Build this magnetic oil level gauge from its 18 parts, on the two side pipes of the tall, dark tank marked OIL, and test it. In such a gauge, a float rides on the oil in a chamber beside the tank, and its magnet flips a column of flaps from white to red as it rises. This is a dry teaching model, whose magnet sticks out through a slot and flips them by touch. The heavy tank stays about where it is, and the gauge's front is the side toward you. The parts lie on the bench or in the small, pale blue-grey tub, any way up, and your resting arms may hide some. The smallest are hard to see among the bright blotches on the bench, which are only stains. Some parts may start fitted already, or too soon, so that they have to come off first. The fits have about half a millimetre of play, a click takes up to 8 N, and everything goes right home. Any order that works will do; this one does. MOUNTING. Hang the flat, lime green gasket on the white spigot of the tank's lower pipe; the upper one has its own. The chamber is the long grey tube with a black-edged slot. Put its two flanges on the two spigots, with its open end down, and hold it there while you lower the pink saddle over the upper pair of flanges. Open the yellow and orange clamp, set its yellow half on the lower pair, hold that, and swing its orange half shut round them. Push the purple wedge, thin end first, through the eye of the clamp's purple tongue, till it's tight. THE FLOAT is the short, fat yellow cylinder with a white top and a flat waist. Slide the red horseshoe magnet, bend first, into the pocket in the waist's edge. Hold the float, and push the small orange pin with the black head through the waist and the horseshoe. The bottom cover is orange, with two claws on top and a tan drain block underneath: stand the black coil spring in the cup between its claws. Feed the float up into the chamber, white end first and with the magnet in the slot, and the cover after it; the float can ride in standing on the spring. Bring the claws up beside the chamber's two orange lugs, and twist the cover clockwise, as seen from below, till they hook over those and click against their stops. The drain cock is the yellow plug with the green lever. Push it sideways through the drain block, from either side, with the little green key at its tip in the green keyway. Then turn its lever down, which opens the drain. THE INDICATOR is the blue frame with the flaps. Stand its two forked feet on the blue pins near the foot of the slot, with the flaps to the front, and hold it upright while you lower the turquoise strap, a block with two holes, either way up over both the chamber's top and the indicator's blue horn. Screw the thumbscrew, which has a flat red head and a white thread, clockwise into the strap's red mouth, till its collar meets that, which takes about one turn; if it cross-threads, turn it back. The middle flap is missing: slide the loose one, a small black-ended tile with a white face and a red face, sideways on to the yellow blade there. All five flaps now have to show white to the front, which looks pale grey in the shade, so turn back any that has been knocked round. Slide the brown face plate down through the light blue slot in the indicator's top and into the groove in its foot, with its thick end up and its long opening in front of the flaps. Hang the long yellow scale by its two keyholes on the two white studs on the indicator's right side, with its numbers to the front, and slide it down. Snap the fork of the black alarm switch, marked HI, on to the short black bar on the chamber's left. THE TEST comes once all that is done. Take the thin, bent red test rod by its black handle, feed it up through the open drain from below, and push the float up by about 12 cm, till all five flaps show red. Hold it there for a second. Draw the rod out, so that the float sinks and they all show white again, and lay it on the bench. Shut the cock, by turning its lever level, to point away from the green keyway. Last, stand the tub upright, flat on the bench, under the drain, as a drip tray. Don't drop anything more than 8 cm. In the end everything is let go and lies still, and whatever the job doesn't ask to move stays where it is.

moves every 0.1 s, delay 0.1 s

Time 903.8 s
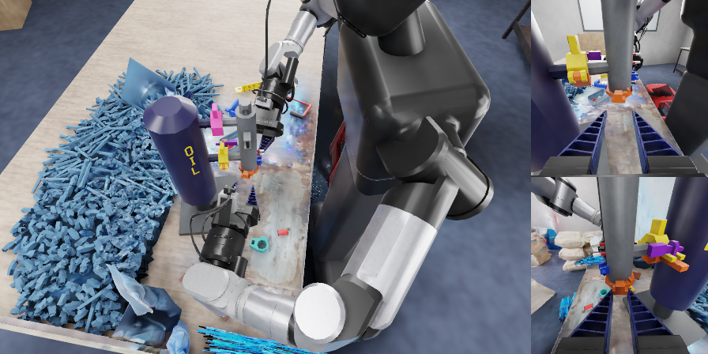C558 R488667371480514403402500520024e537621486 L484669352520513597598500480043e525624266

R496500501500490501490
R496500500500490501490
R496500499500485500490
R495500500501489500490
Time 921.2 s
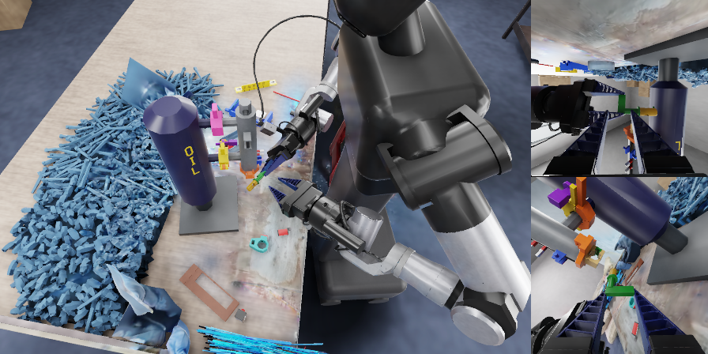C558 R493686370441497420451581533043e566646472 L505686362435537566429499430057e599641274

R489497518506490514490 L501499484486510496512
R488494520506490515490 L498501483486510496500
R488493521506490515490 L496502482485510496500
R489492521506490514490 L494503481485510496500
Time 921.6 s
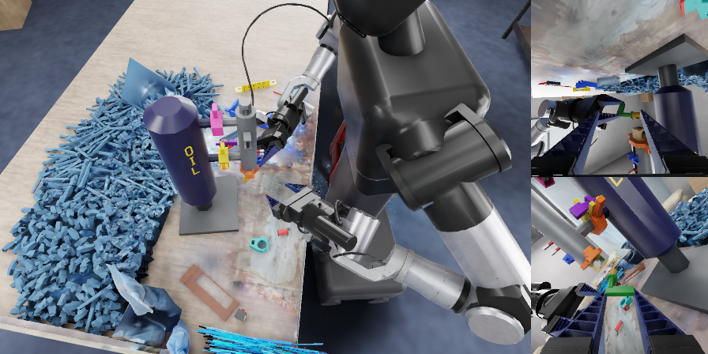C558 R488683378454492411431566530043e553641477 L505688355448556565418490443069e597640273

R490491520506490514490 L493504481485511497500
R490490519505489514490 L492506480485511497500
R491490518505489514490 L491507480485511496500
R491490517506490514490 L490508480485510495500
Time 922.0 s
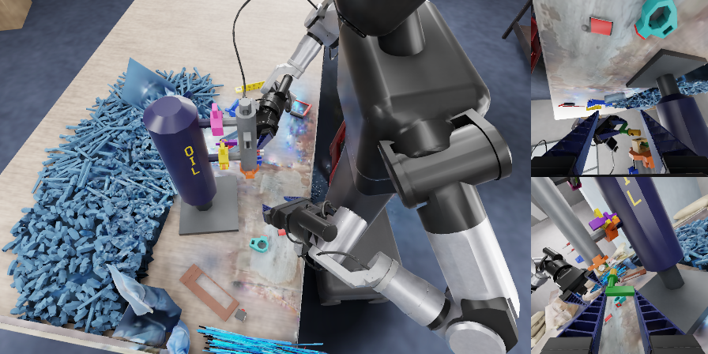C558 R484678385471490405415547521043e544635480 L503691346463573558409484461069e583640265

R493490515505490514490 L488510479485510496500e458501490
R494490512505490514490 L488511480485511496500e459500494
R494491510505490514490 L489512479485511496500
R496492506505489514490 L489512480485511496500
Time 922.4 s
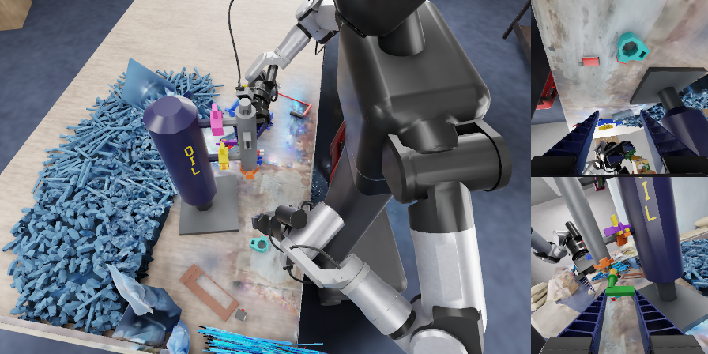C558 R481674390487492401404527510043e536631480 L499695338476586545404484479069e566640262

R497494504505489514490 L490514481485511495500
R498495500504490514490 L489514484485511496500
R499496496504490514490 L490514485485510496500
R501498488503491511490 L492513487485510495500
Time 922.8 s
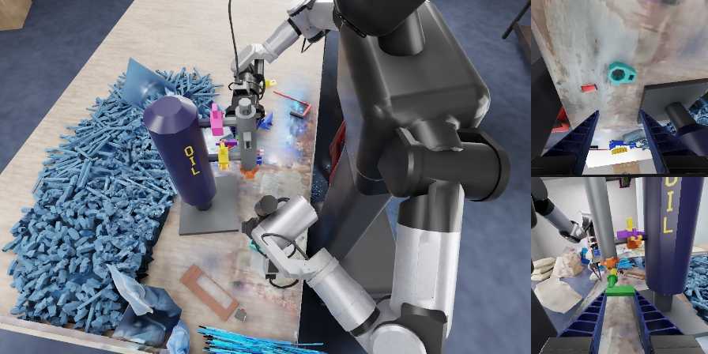C558 R481671390504498400400506496043e529629478 L496701330488595528401488498069e550639262

R501500484502494507490 L493513488485511495500
R502501489501497503490 L495508494491507498500
R501500497 L497508496491506498500
L498511495489508496500
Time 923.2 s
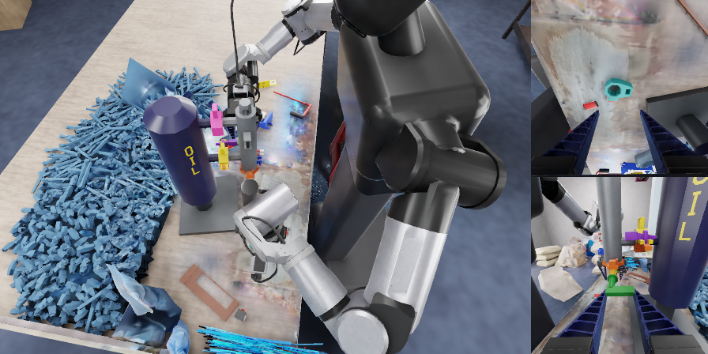C558 R481671386509500400400500491043e526629476 L494705327495599512401494511069e539639267

L497508497491507497500
L498507497494503499500
L500507499497502499500e490492500
L500507500e490490498
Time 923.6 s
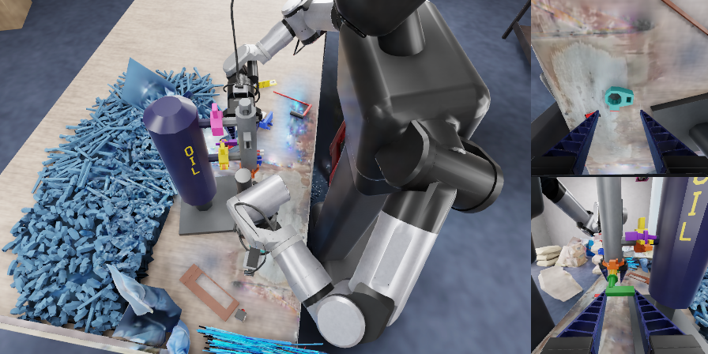C558 R481671386509500400400500491043e526629477 L494708326499600504402498519069e533639270

L499506498498500499500
L500506499497500499500
L500506499
L500505499
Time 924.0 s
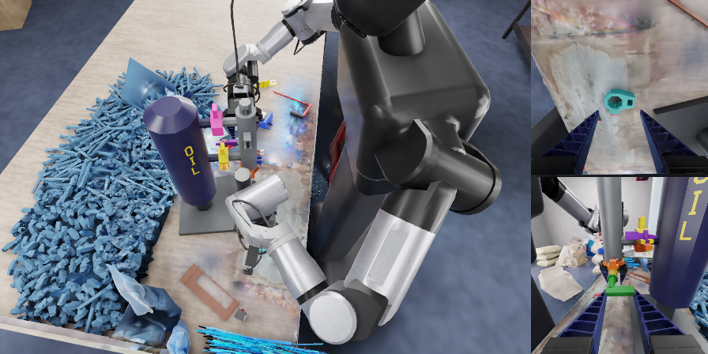C558 R481671386509500400400500491043e526629477 L494710326499600501402499520069e531638270

L500503499e495494498
Le495494498
hold
hold
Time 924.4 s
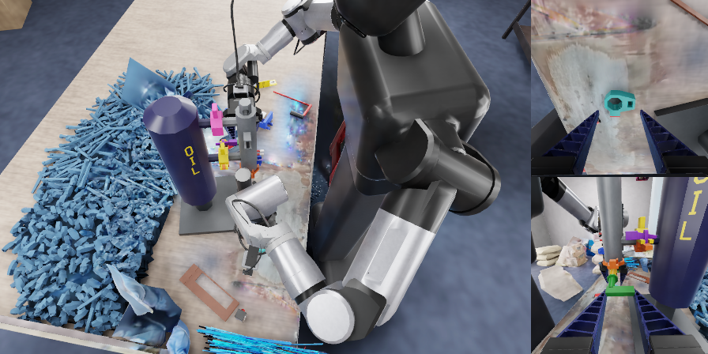C558 R481671386509500400400500491043e526629477 L494711326499600501402499521069e530636270

hold
hold
hold
hold
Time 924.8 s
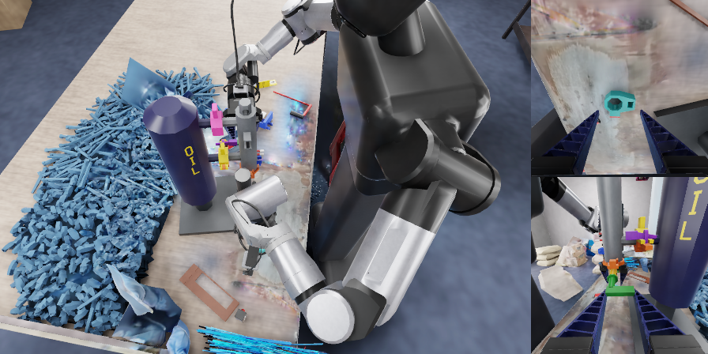C558 R481671386509500400400500491043e526629476 L494711326499600501402499520069e530636270

R500501497
R501501495500499500490
R501500495
R500500495
R501500495
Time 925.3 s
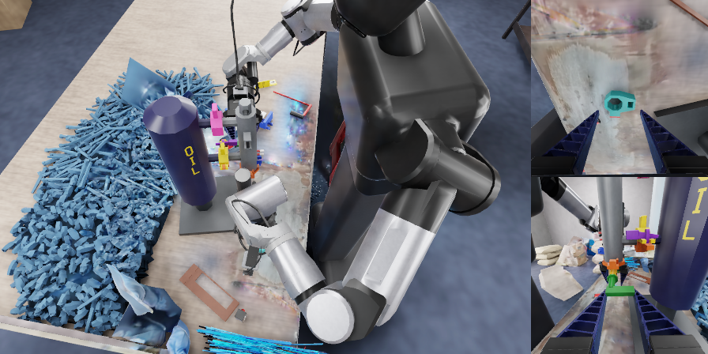C558 R481671385510500401401500490043e525630476 L494711326499600501402499520069e530636270

R501500494
R501500494
R501500494
R501499495
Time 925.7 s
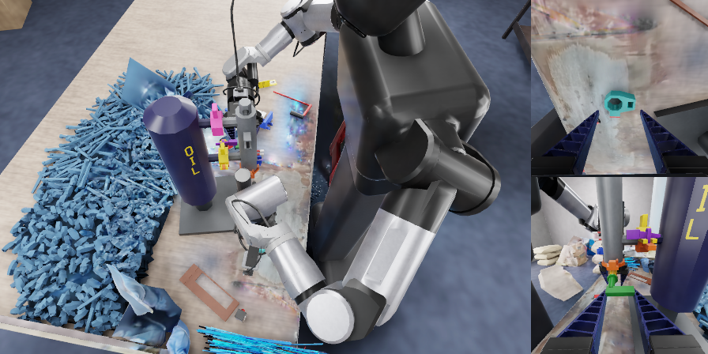C558 R481671383510501401401500490043e525630476 L494711326499600501402499520069e530636270

R501499495
R501499494
R501500493
R501500493
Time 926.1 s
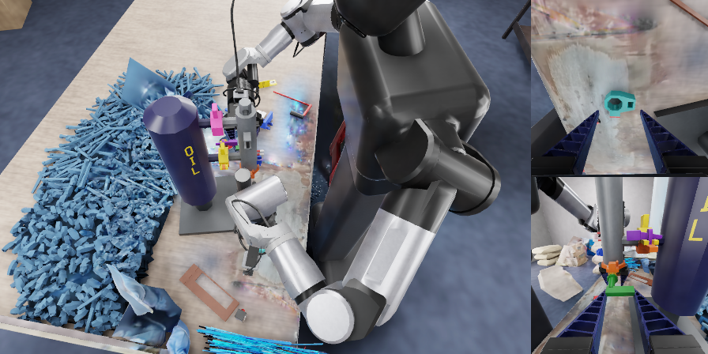C558 R482671381510500401401500490043e525630475 L494711326499600501402499520069e530636270

R501500494
R501500493
R501500493
R501500493
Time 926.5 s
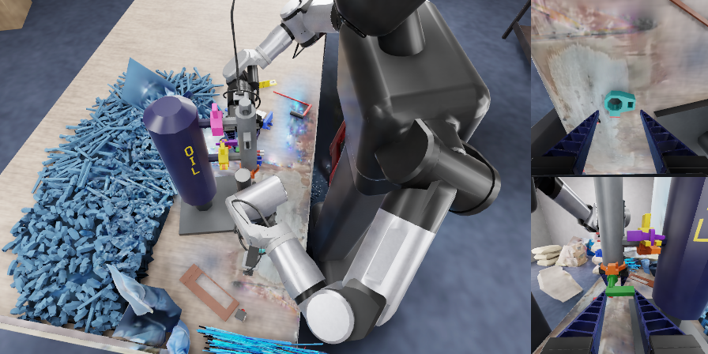C558 R482671378510500401401500490043e525631475 L494711326499600501402499520069e530636270

R501500493
R501500493
R501500493
R501500494
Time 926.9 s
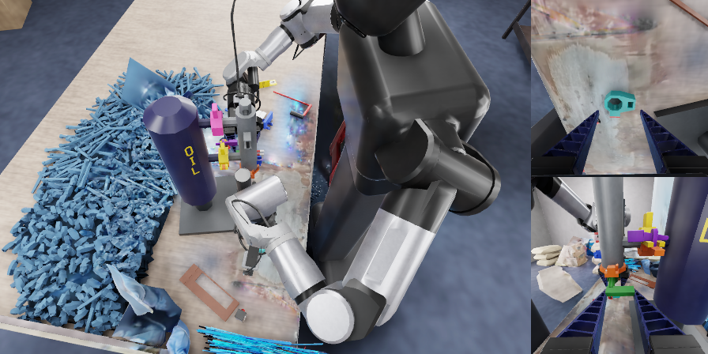C558 R482671376510500401401500490043e524631474 L494711326499600501402499520069e530636270

R501499493
R501499493
R501499494
R502498495499499499490
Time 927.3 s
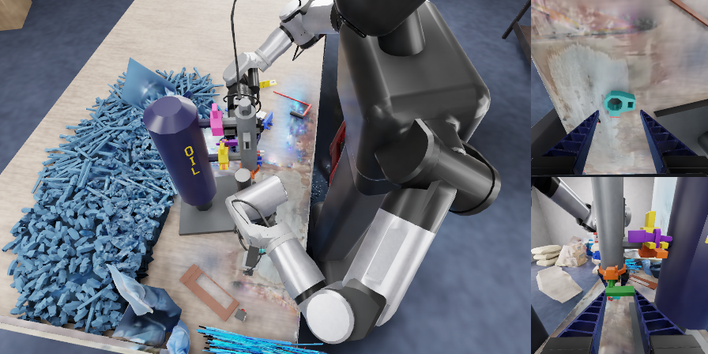C558 R482671374510501401401500490043e524632474 L494711326499600501402499520069e530636270

R502498497
R501498498
R501498498
R501498498
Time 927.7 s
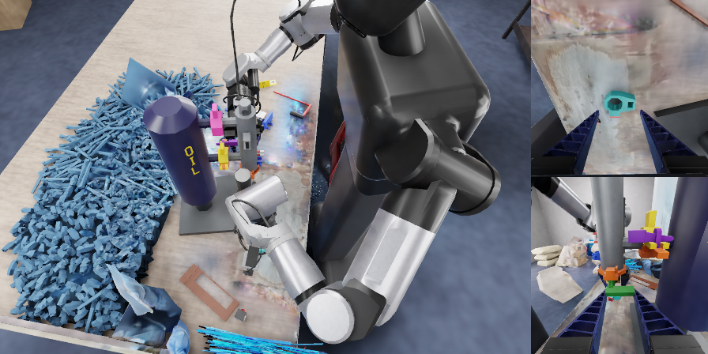C558 R482671374511500401401501489043e523632473 L494711326499600501402499520069e530636270

R501498498
R501498498
R501498498
R501498498
R501500498500499492490
R501502499501500484490
R501502499501500481490
R501502499501500481490
R501502499501499482490
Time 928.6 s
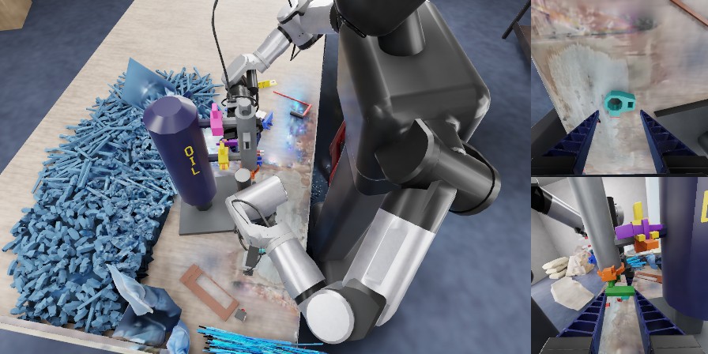C558 R483672374510500401403523490043e522631473 L494711326499600501402499520069e530636270

R502502499501499481490
R502502499501500481490
R502502499501500482490
R502502499501500481490
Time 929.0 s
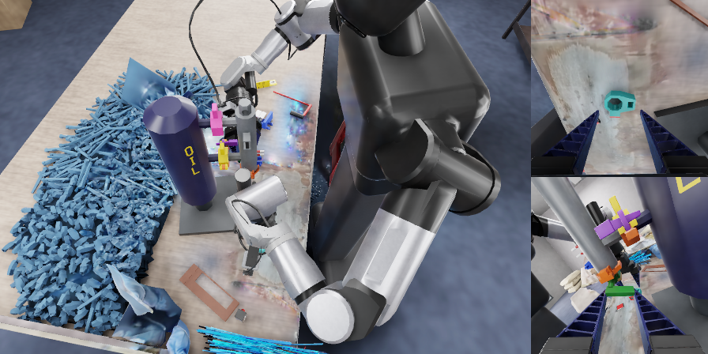C558 R483673374510499401414550490043e520631471 L494711326499600501402499520069e530636270

R502502499501500481490
R502501499501499481490
R502501499501499482490
R503501499501500482490
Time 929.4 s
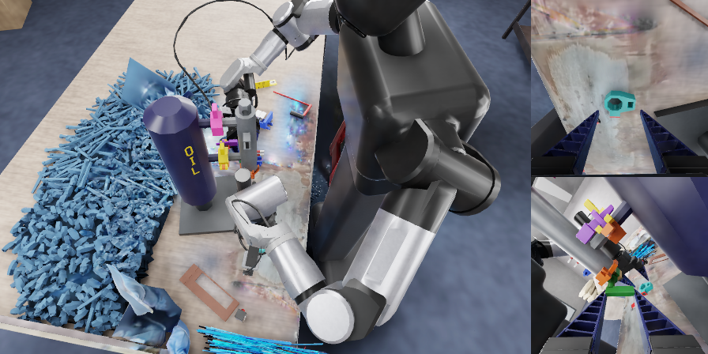C558 R484674374510498401434574492043e519631470 L494711326499600501402499520069e530636270

R503501499501500481490
R503501499501500481490
R503501499501499481490
R503500499501499481490
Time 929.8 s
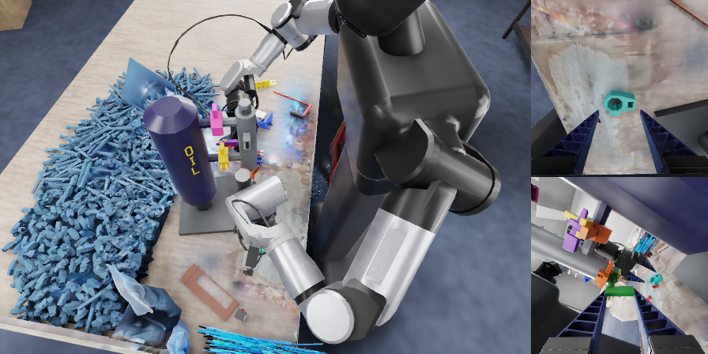C558 R485675374509497400458590493043e518631469 L494711326499600501402499520069e530636270

R503500499502500482490
R503500499501500482490
R503500499501500481490
R503500499501500481490
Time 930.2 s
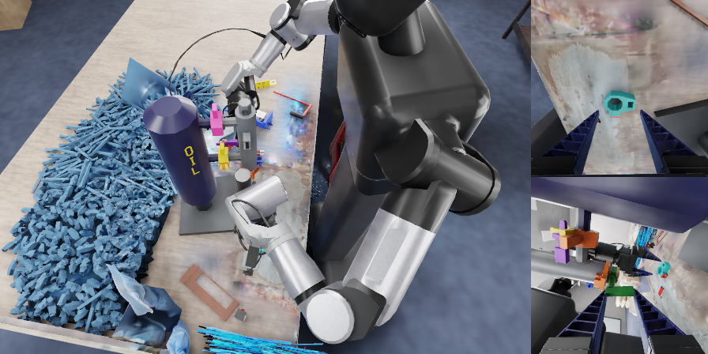C558 R486675374508497400485599496043e517631469 L494711326499600501402499520069e530636270

R503500500501499481490
R502500500501499489490
hold
hold
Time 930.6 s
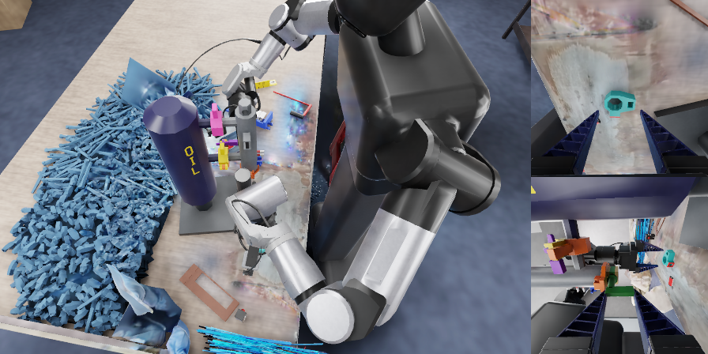C558 R487675374509497400501600497043e516631468 L494711326499600501402499520069e530636270

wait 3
R500500500
R500500500500500500514
R500500500500500500509
R500500500500500500507
hold
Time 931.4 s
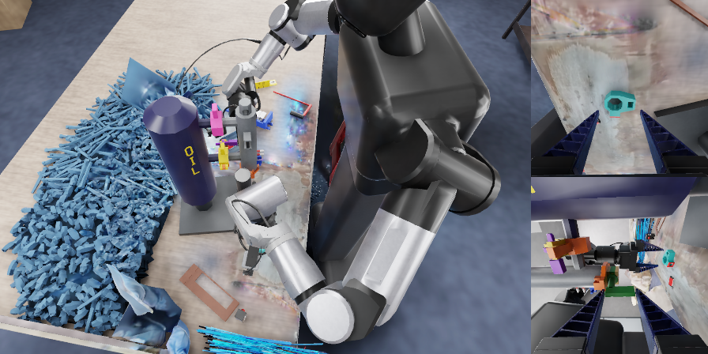C558 R487675374509497400501600497052e516631468 L494711326499600501402499520069e530636270

hold
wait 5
L500507500499501500500
L500512500
L500513501
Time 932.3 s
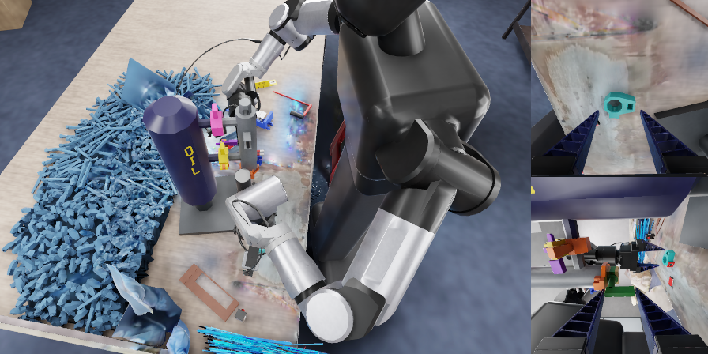C558 R487675374509497400501600497052e516631468 L493714326499600500402499520069e530637271

L501509500
L501507500
L501507500
L501507500
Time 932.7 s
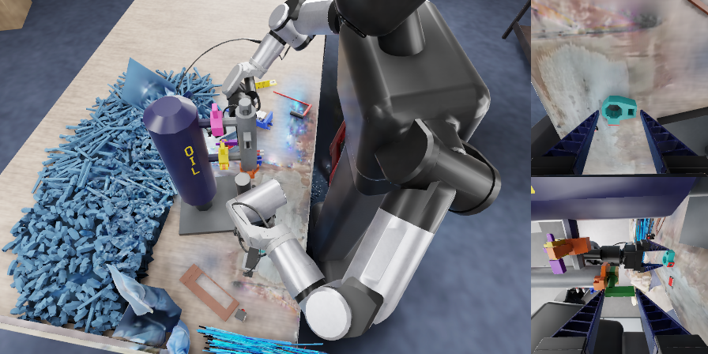C558 R487675374509497400501600497052e516631468 L493717326499600500402499520069e531638271

L501507500
L501507500
L501507500
L501505501
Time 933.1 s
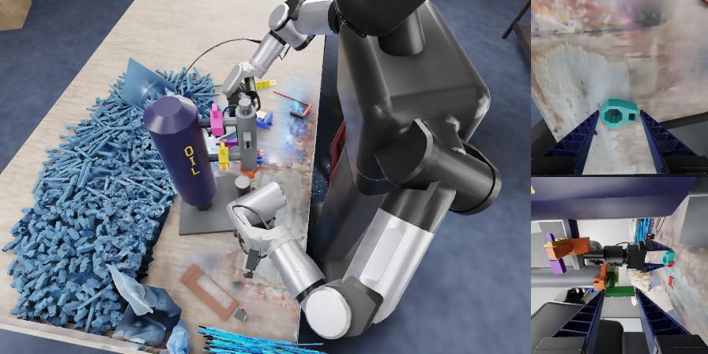C558 R487675374509497400501600497052e516631468 L493719326499600500402499520069e531639272

L501502501500501500460
L501501500500501500460
L500501500500501500460
L500501500500501500460
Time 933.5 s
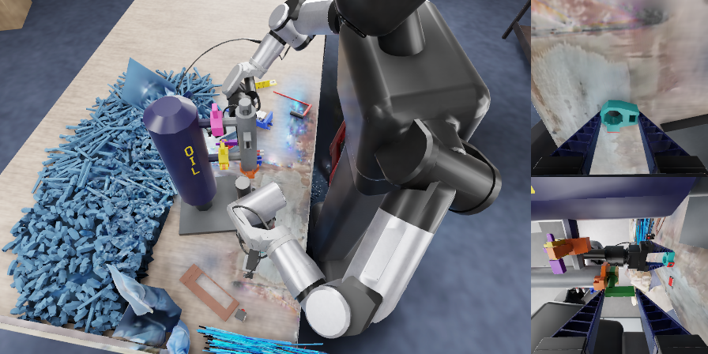C558 R487675374509497400501600497052e516631468 L493720326499600500402499520056e531639272

L500501500500500500460
hold
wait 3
R499501512 L501490500501501500490
R498501524 L501480500501502500490
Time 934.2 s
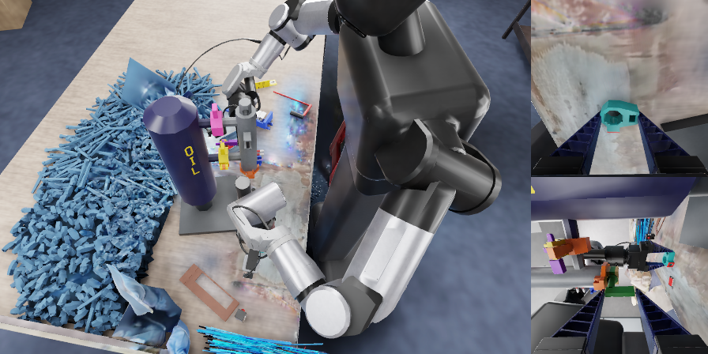C558 R487675376509496400501600497052e517630469 L494719326500600500402500520056e531638271

R490502519502508504526 L502481500503509501490
R483501507503515507526 L504487501505516501490
R483498504503517507515 L510492500505518501490
R482498505504517507500 L512492500506518501490
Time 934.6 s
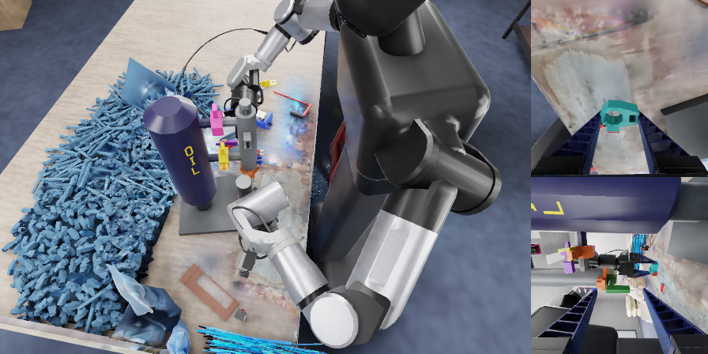C558 R480675381491501400493600501077e523628475 L496713325499600506408497539056e533634267

R482499509505517506500 L516494501506518501490
R482499511505517506500 L516495501505518502490
R482501514507517505500 L520496503505518502490
R482501516507517505500 L521496503505518502490
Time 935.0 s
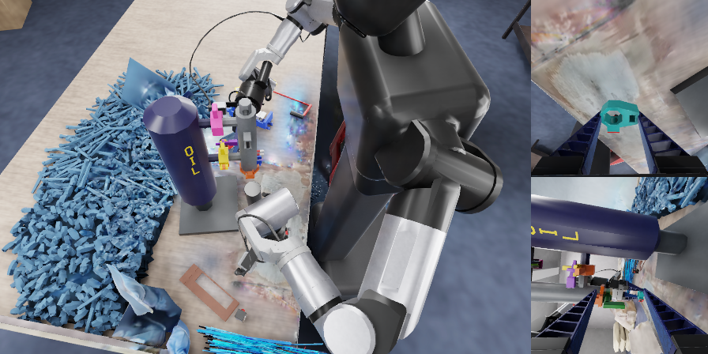C558 R471676386466508406485598514077e532625482 L502711326499599514421491561056e537631262

R483501520508517504500 L523497505505518502490
R483503523508517503500 L523498506504518502490e514499493
R484504526509516502500 L524498508504519503490e513501495
R485506528510516500500 L523498510504518503490
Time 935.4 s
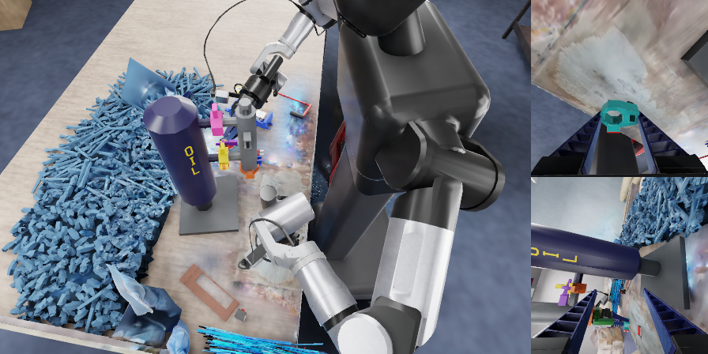C558 R463678396443517419485594530077e542623487 L511710328500598520441484579056e541629259

R486506531511516499500 L522499512503518503490
R488506532511515499500 L522499513503518503490
R493503520506509499500 L514499509502511502490
R495504519506508498500 L513499510502511502490
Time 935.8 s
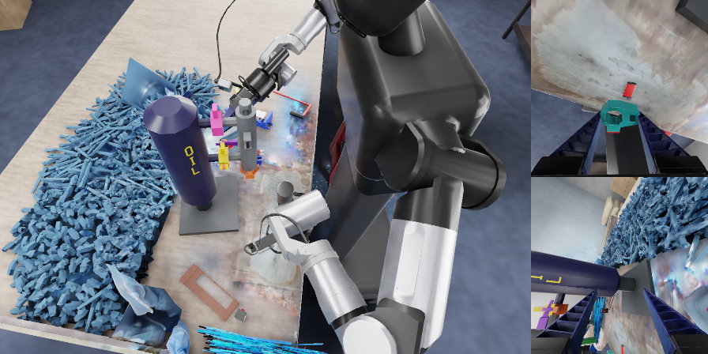C558 R458680408429528435494589545077e552623489 L519709332501597523459479589056e543629258

R492508528510511497500 L515499515502515503490
R495506522507509498500 L513499514502512502490
R496505522507508497500 L510499515501512503490
R496509530510509494500 L511499519501515504490
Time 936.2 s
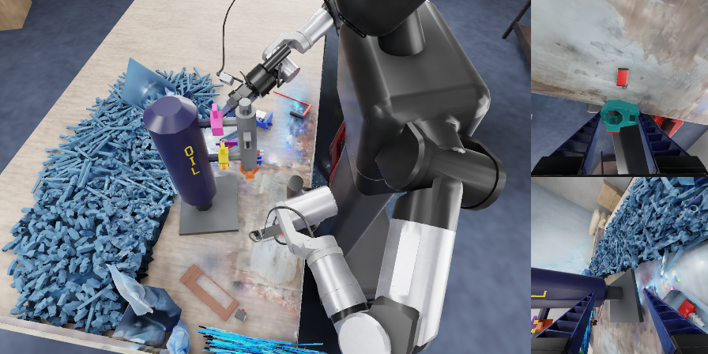C558 R456684418423539450505583556077e558624489 L523710337501597524477477594056e542632260

R497506524508507496500 L511499518502512503490
R499507523507507495500 L508499518501511503490
R500512529510508492500 L508499523500515503490
R500508523508506494500 L507499521500513503490
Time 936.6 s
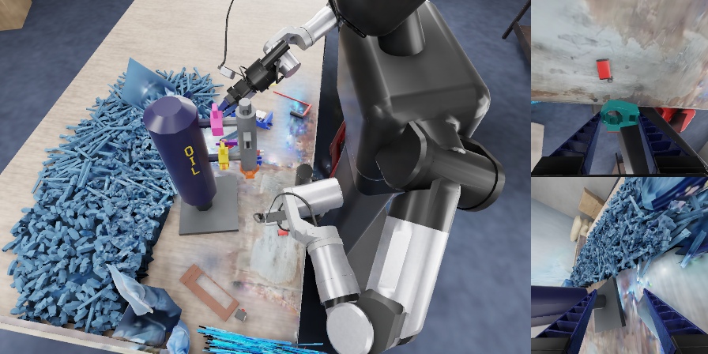C558 R455687429422550463517575564077e561624489 L526710344502597525493475597056e540636264

R502508523508505493500 L503500522499512504490e490518523
R504513529510506490500 L503500528499515504490e485521531
R502508522508504493500 L502499524500511503490
R504507520507503492500 L498501523498511503490
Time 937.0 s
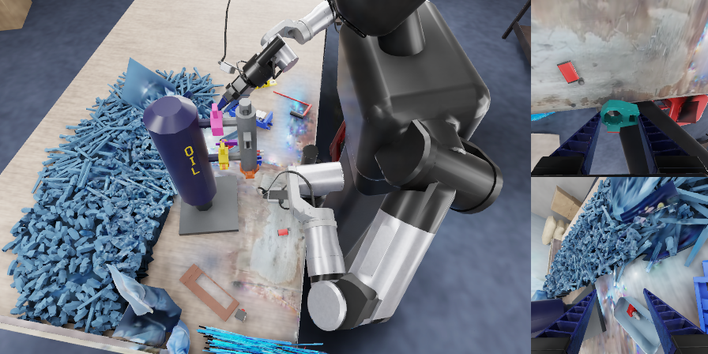C558 R456692441426563478532562572077e559620490 L528709355501597524514476596056e533644276

R507511525508503488500 L497501530497514503490
R505509520507502491500e490492503 L496500526498512503490
R507509518507501490500e490494501 L494502524497511503490
R510511519507502487500 L492502530496513503490
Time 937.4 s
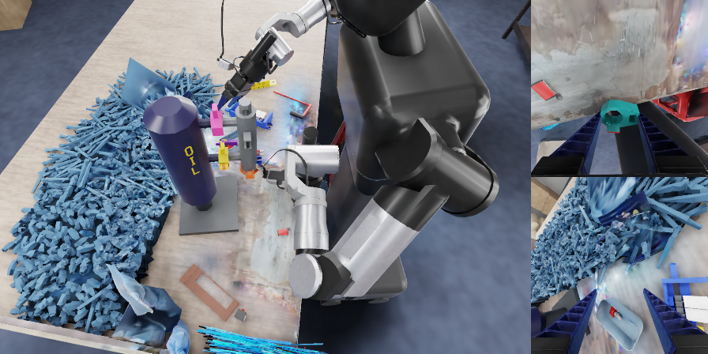C558 R459696448435575486542550576077e555616492 L527710365501598521529480594056e525647288

R507508518506501490500 L493501528497512503490e475494536
R510509515505499489500 L490503525496512503490e475489536
R514511517506499486500 L487504528494513503490
R509507514505499489500 L489502525496511503490
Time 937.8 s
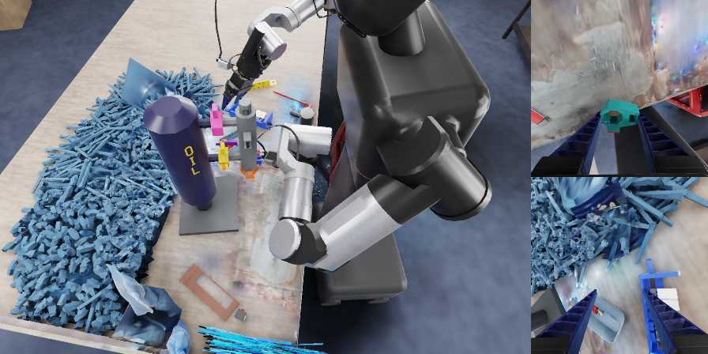C558 R464701457451587495551533580077e548612492 L523711379501599514548487586056e516644305

R511507512505498487500 L487505522495512503490
R516509513505497484500 L486507524493515502490e483481543
R509505508503498490500 L489504517495509502490e484480531
R511505505502497489500 L487507509494510502490
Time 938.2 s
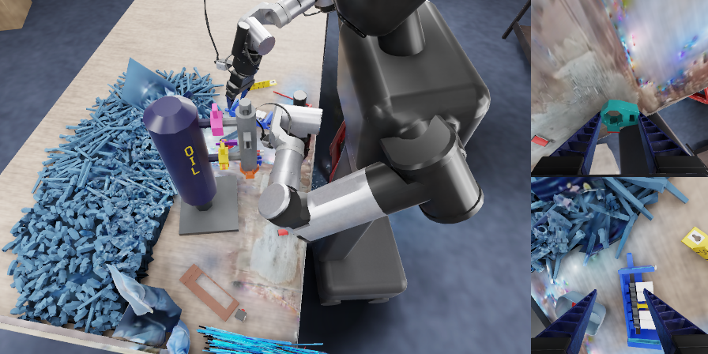C558 R468703461467594499553519583077e542611491 L518712387500600508562494578056e510640321

R517506504502494484500 L490511509492514501490
R509503503502496490500 L492507508495509501490
R508502500501497492500 L497509502498502501490
R512503499500496490500 L499512500e498496504
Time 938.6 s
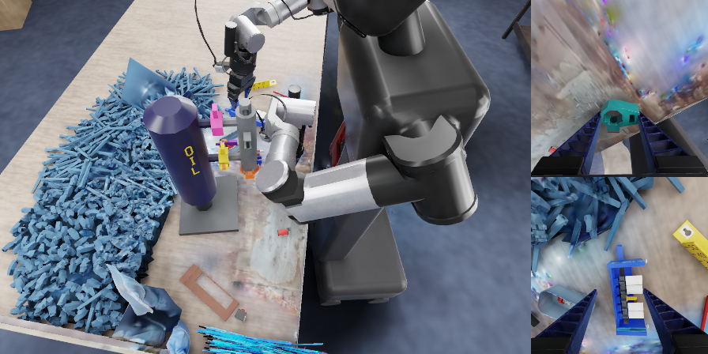C558 R474705463484599500550508586077e537613489 L515716390499600501571500570056e509637328

R510502499500496491500 L501512500e498496503
R508501499500497492500 L498509499
R506503498500498495500 L500505500
R503505499500498497500
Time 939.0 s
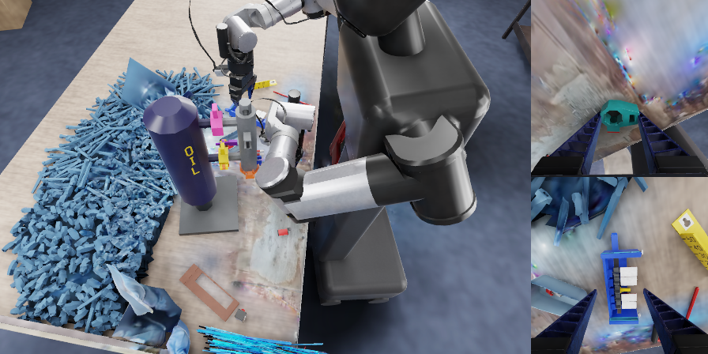C558 R477705462494600500547503588077e534614487 L515720390499600500571500570056e509636329

R504506499500498497500
R504506498500499497500
R504506498500499497500
R503505498500498497500
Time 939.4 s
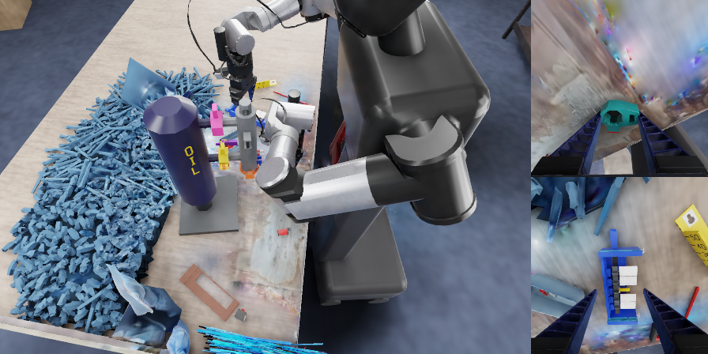C558 R478708462498600500546501589077e532616486 L515720390499600500571500570056e509636329

R502502499 Le497496502
Le497496502
hold
hold
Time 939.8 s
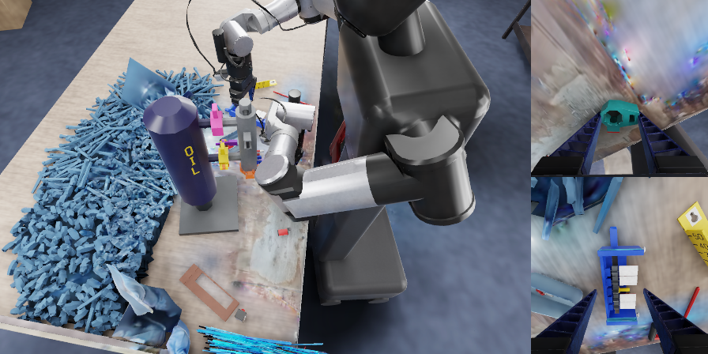C558 R478708462500600500545500590077e531617486 L515720390499600501572500570056e508635330

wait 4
L500501499499500500490
L500501498
L500501498500500500514
L500501498500500500509
